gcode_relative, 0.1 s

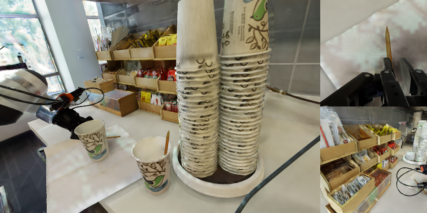R 411 24 17, 48 -59 -65, -77 -63 0, 18. Camera 203 -516 329, 66 64 -39, 65 -75 -12

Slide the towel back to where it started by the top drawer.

G91 G1 X0.0 Y0.0 Z0.0 A0.0 B0.0 C0.0 S20.4
